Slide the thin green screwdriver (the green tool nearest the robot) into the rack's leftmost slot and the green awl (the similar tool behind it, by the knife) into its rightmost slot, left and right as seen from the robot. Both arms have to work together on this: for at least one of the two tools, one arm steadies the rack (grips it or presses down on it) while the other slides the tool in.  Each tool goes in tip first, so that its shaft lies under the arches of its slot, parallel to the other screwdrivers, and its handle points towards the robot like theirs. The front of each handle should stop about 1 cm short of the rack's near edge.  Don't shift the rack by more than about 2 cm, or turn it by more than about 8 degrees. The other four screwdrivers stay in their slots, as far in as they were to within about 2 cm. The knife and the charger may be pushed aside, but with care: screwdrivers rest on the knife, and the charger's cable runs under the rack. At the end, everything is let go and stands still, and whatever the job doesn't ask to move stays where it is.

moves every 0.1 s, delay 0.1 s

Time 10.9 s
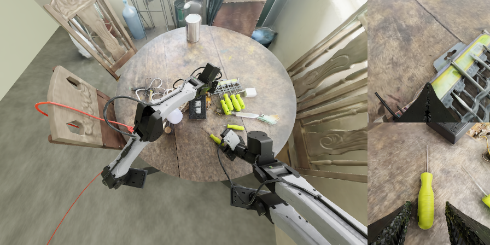C570 R536638274449571548568499573051 L533637362536568563587500450000

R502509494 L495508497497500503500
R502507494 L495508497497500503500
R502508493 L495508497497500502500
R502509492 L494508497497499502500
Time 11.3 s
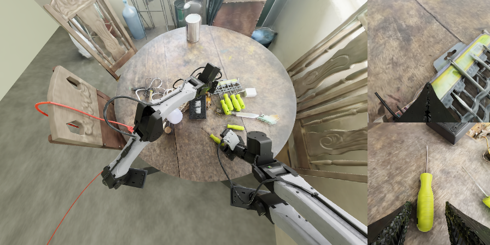C570 R536639274449570549568498573051 L533637362536568563587500450000

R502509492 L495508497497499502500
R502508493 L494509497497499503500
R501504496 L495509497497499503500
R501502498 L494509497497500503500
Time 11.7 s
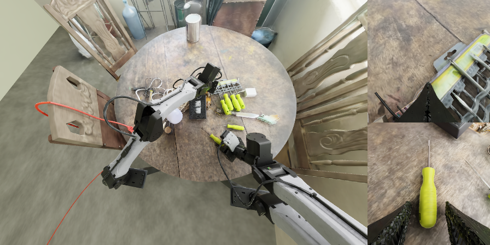C570 R536641273449571548568500573051 L533637362536568563587500450000

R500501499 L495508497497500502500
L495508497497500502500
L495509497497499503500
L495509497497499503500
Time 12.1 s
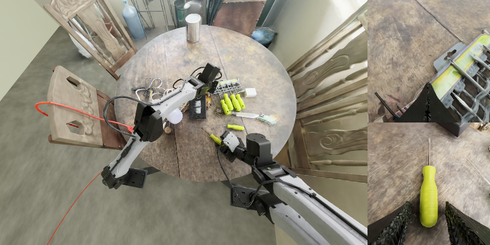C570 R536641272449571548568500573051 L533637362536568563587500450000

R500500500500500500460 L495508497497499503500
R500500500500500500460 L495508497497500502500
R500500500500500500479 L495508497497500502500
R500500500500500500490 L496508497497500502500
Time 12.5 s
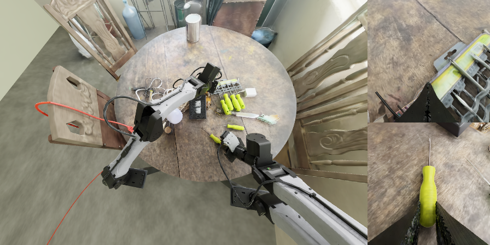C570 R536641272449571548568500573021 L532637362536569563587500450000

R500500500500500500490 L495508497497499502500
R500500500500500500490 L495508497497499502500
R500489501502500503490 L495508497498499502500
R500478501504500505490 L495508497497499502500
R503472508506506506490 L495508497497499502500
R505471514505511507490 L496508497497500502500
R509480523501518505490 L496508497498499502500
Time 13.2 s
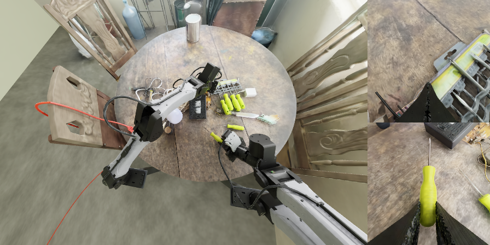C570 R536635274448567553570497572021 L532637362536569563587500450000

R512485533500524503490 L495508497498499502500
R513483544501528502490 L495508497498499502500
R511479552504530502490 L496508497497500502500
R510476556506531502490 L496508497497500502500
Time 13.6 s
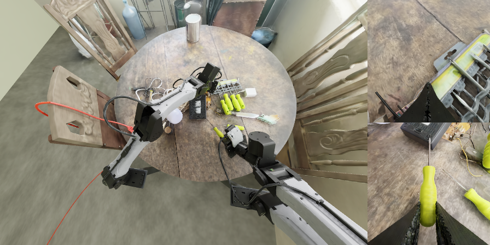C570 R539635280459569560583501556021 L532637362536569563587500450000

R510475558507531501490 L496508497497500502500
R509478545507524501490 L496508497498499502500
R509482542506520501490 L496508497498499502500
R508487537504517500490 L496508497498499502500
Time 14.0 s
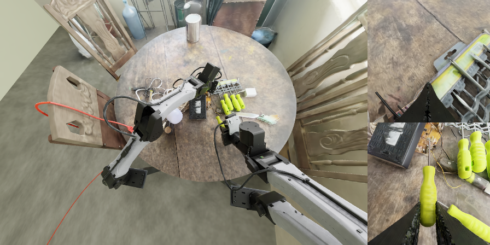C570 R541633292475568569594500534021 L532637362536569563587500450000

R505489537502514500490 L496508497497500502500
R503487529503510500490 L496508497497500502500
R502490524502507500490 L496508497497500502500
R502495519500504499490 L496508497498499502500
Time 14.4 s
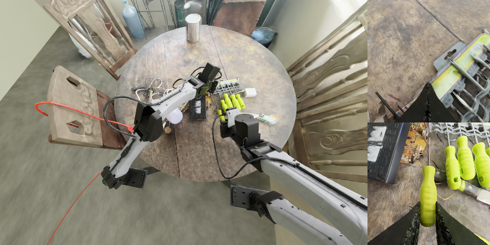C570 R542633300483569571597500523021 L532637362536569563587500450000

R502498518498503499490 L496508497498499502500
R503498517498502498490 L496508497498499502500
R504498515497502498490 L496508497498500502500
R504500513496501498490 L496508497497500502500
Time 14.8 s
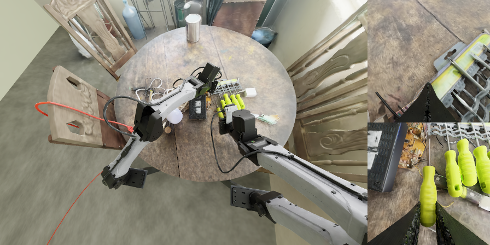C570 R541633304484570570598500522021 L532637362536569563587500450000

R505501512496501498490 L496508497498500502500
R506501510496501498490 L496508497498499502500
R505500508497501499490 L496508497498499502500
R505498506 L496508497498499502500
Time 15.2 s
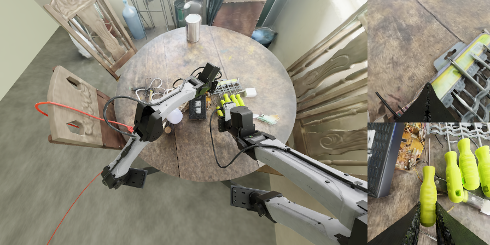C570 R541635306485572567598500521021 L532637362536569563587500450000

R505497506 L496508497497500502500
R505497506 L496508497497500502500
R504497506 L496508497498500502500
R503497505 L496508497498499502500
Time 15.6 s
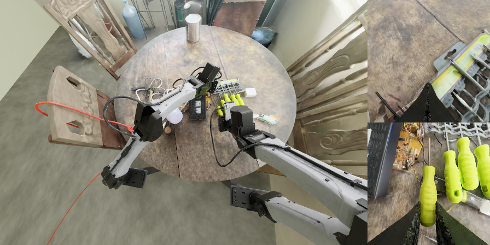C570 R542635307486573567598500520021 L532637362536569563587500450000

R501498502 L496508497498499502500
L496508497498499502500
L496508497498500502500
L496508497498500502500
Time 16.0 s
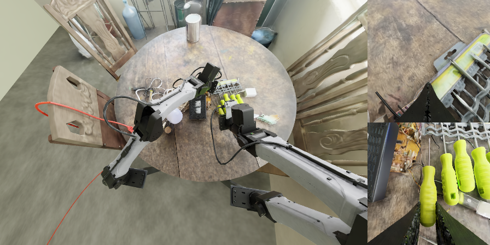C570 R542634307487573567598500520021 L532637362536569563587500450000

L496508497497500502500
L496508497498500502500
L496508497498499502500
R500502502 L496508497498499502500
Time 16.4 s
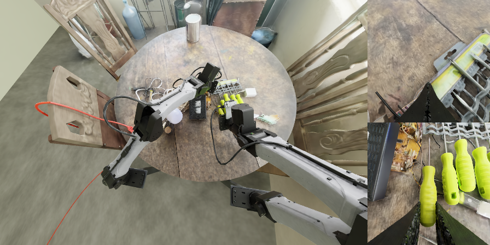C570 R542634307486574566598500520021 L532637362536569563587500450000

R501505504 L496508497498499502500
R501507506 L496508497498500502500
R501506507 L496508497497500502500
R499500508503499501490 L496508497498500502500
R498497509504499501490 L496508497498500502500
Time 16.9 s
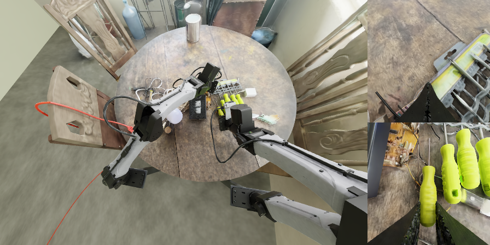C570 R543638307487576564598500520021 L532637362536569563587500450000

R497497509504499501490 L496508497498499502500
R497497510504500501490 L496508497498499502500
R497496510503500501490 L496508497498499502500
R498496509503500501490 L496508497498500502500
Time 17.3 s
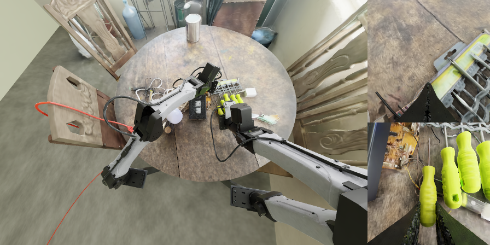C570 R543638309487575565598499521021 L532637362536569563587500450000

R498496507 L496508497497500502500
R499497504 L496508497498500502500
R499497504 L496508497498500502500
R498497504 L496508497498499502500
R499497504 L496508497498499502500
R499497504 L496508497498500502500
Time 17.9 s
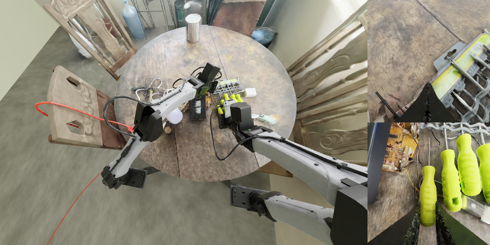C570 R543638310487575565598500521021 L532637362536569563587500450000

R499497503 L496508497498500502500
R499498502 L496508497498500502500
L496508497498499502500
L496508497498499502500
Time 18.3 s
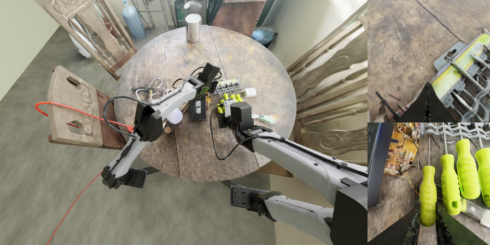C570 R542637311486573566598500521021 L532637362536569563587500450000

L496508497498500502500
L496508497497500502500
R500501498 L496508497498500502500
R500501498 L496508497498499502500
R500501498 L496508497498499502500
R500501498 L496508497498500502500
R500501498 L496508497498500502500
R500502498 L496508497498500502500
R500501499 L496508497498500502500
L496508497498500502500
R500501498 L496508497498499502500
L496508497498499502500
L496508497498499502500
L496508497498500502500
R501501500 L496508497498500502500
R500501502 L496508497498500502500
R499501503 L496508497498500502500
R499501505 L496508497498500502500
R499501505 L496508497498500502500
R499499505 L496508497498499502500
